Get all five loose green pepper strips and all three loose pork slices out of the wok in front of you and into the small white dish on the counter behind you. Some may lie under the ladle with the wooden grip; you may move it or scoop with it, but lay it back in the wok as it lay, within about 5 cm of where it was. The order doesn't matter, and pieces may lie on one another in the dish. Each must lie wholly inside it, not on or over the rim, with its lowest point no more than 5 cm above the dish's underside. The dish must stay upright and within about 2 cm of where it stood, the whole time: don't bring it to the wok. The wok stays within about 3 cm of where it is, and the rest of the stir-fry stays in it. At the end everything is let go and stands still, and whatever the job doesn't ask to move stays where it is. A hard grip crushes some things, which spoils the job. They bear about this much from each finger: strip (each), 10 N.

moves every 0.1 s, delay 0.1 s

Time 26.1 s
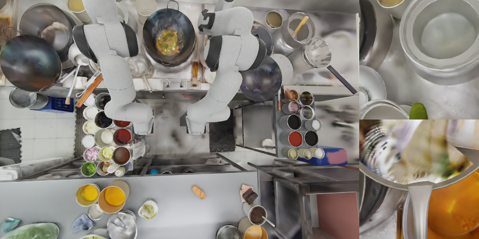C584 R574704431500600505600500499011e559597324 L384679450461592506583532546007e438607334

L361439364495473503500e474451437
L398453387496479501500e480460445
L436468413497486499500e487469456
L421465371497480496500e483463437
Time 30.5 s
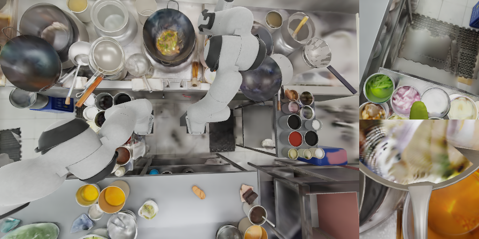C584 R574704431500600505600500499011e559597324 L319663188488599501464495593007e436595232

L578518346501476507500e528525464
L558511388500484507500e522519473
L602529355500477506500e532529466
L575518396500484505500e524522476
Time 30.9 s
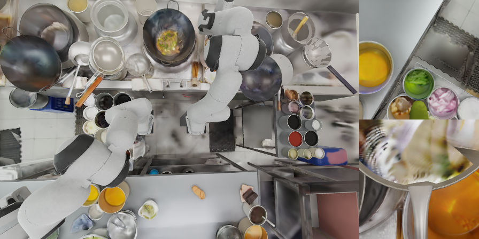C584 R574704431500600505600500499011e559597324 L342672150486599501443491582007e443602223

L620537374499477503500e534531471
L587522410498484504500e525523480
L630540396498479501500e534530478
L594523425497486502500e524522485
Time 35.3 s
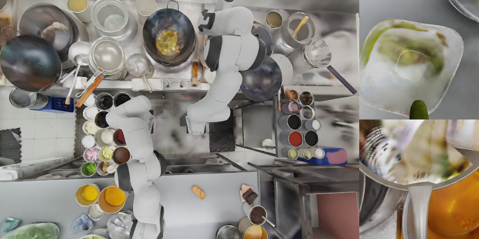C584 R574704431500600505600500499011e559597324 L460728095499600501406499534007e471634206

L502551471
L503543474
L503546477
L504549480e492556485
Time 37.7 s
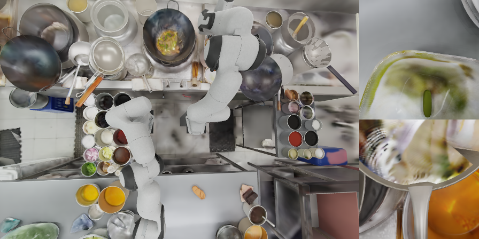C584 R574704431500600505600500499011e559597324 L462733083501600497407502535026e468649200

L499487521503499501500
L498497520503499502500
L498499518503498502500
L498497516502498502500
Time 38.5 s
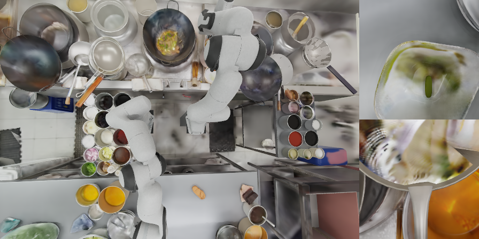C584 R574704431500600505600500499011e559597324 L464725087500600499406500534026e471641203

L491511506
L495510502
L500506499
L502501497
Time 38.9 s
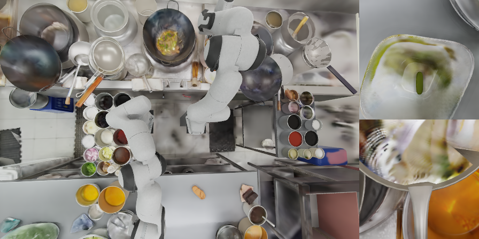C584 R574704431500600505600500499011e559597324 L461727089500600500406500535026e471639203

L502499496
L501499496
L501499496
L501499496
L500499497
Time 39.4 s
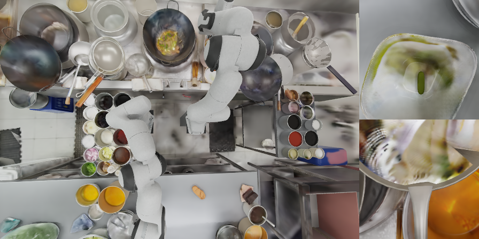C584 R574704431500600505600500499011e559597324 L462727089500600500406500534026e471640203

L499500498
L499501499
L499502499
L500502500
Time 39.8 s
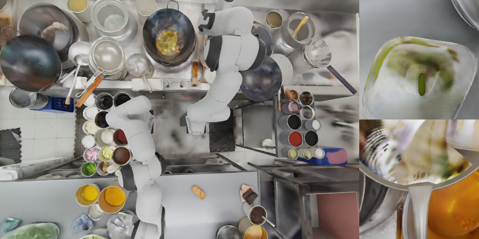C584 R574704431500600505600500499011e559597324 L462726088500600499406500534026e471640203

L500502500
L501502500
hold
hold
hold
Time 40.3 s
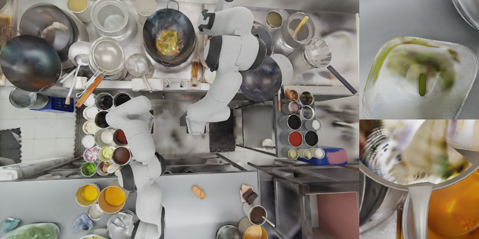C584 R574704431500600505600500499011e559597324 L462727088500600500406500534026e471640203

hold
hold
L489494500500502501500e498497500
L462481499499505503500e493490501
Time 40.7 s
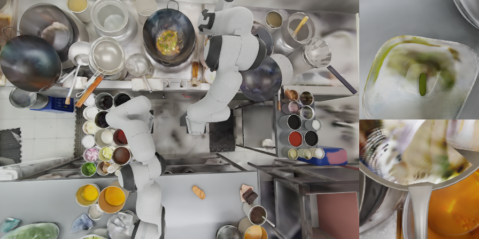C584 R574704431500600505600500499011e559597324 L462727088500600500406500535026e470640203

L421460501497510506500e485478502
L373435508496516510500e475464506
L394443512497514507500e479466507
L367425531497519506500e473452513
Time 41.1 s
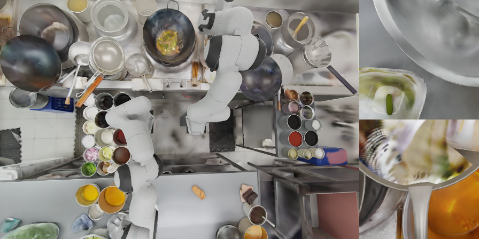C584 R574704431500600505600500499011e559597324 L433715086490599496412493546026e465637202

L413446531498513503500e484461513
L376427554497519505500e478450520
L413448547498513502500e486459518
L369427579497522503500e476448526
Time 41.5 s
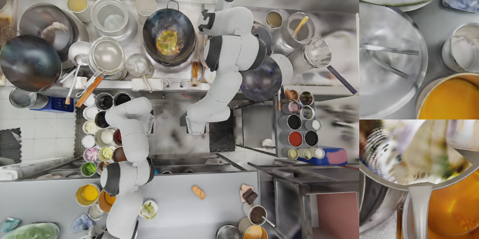C584 R574704431500600505600500499011e559597324 L398695093481598495422488562026e457627204

L406447566498516501500e482458523
L367428608497524501500e472447533
L409450586497517498500e481457529
L379437634496526497500e472447541
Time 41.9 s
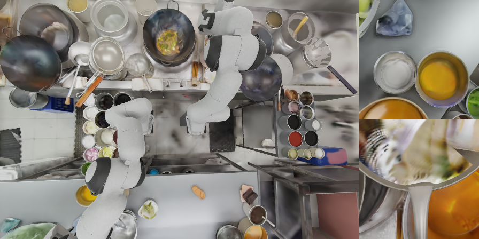C584 R574704431500600505600500499011e559597324 L364678111475597497437486576026e450618208

L421459604496518496500e481458534
L399453655494527495500e474450548
L437473616495519494500e483461539
L425473667493527491500e476455553
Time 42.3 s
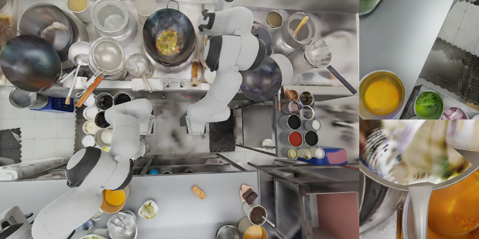C584 R574704431500600505600500499011e559597324 L326658152473596501463488592026e441607218

L456488623493518491500e483465543
L452493670491526489500e479460557
L475503622492517490500e486469546
L479513663489524487500e482466559
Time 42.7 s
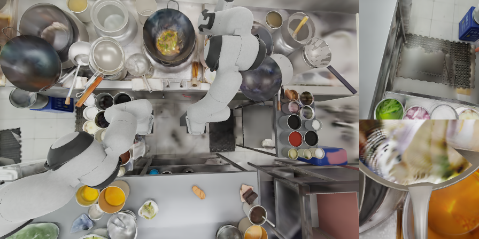C584 R574704431500600505600500499011e559597324 L306649196478597503489494599026e434598229

L494518614490516489500e488474547
L502529647488521487500e486472559
L509529600490514489500e491479547
L520540624487518487500e490479556
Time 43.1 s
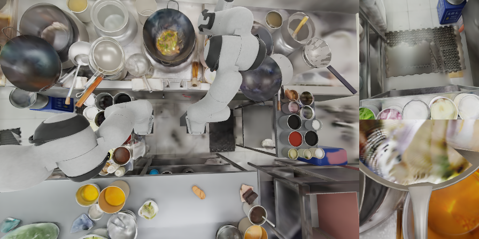C584 R574704431500600505600500499011e559597324 L301650237486599501513501599026e429592241

L531550630485520485500e489480561
L529545599487514487500e492485549
L535551591486513487500e492486552
L536549569487510489500e495489547
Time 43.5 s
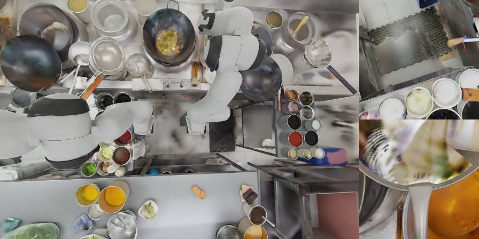C584 R574704431500600505600500499011e559597324 L307658273495600493534509594026e426587252

L533543549490508491500e498492536
L524535526492503493500e499495525
L516527507494500495500
L511521495496497497500
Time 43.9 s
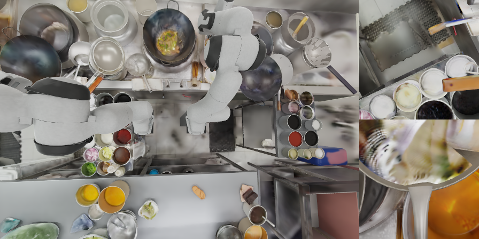C584 R574704431500600505600500499011e559597324 L312664287499599486543513589026e425586261

L510519493498497497500
L510518493498497497500
L510518494498497497500
L509516495498497498500
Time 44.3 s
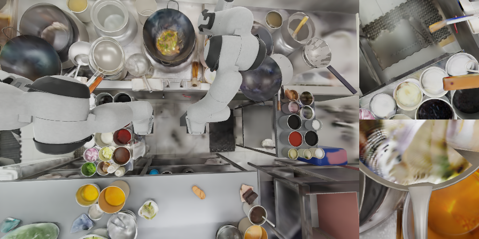C584 R574704431500600505600500499011e559597324 L313666286501599485543513589026e425585261

L506512497498497499500
L502507499
L499502500
L497499501
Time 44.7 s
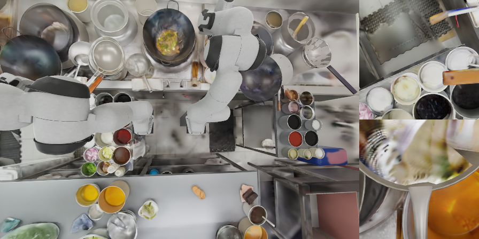C584 R574704431500600505600500499011e559597324 L315669285504599484541513590026e425585261

L496499501
L497498501
L498498500
L499498500
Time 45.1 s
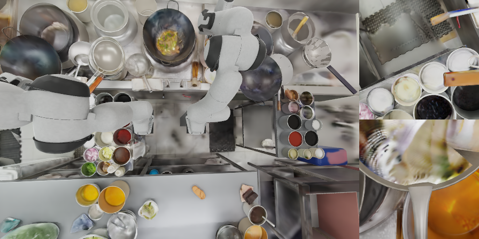C584 R574704431500600505600500499011e559597324 L315669286503599484540514590026e425585262

hold
hold
L497497506500502501500e500500502
L492489527498505504500e498498513
L486479560496511509500e497497531
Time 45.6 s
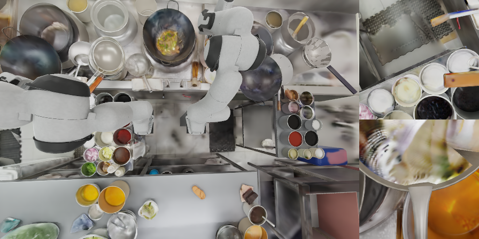C584 R574704431500600505600500499011e559597324 L314668287501599484541514590026e425585264

L483469603494517514500e497496553
L488466649492524517500e497498576
L494477620492518513500e497499567
L508487649492522513500e499505582
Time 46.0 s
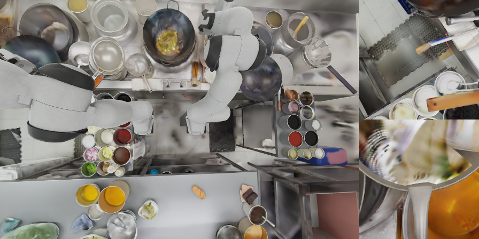C584 R574704431500600505600500499011e559597324 L311660315484597483553523581026e425584272

L505497600495515508500e499506560
L525501641497522510500e504512572
L519501602499516507500e504510553
L552511651500525508500e511518570
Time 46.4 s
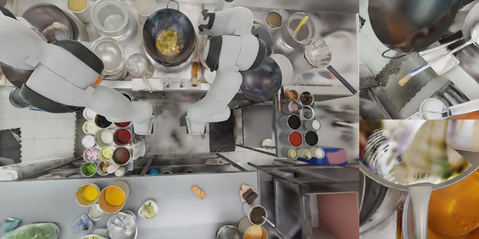C584 R574704431500600505600500499011e559597324 L316659353469593482566534567026e426586291

L541510612500518505500e509515554
L581529655500527505500e516526571
L560525612500519503500e512522554
L605547646502527501500e521533568
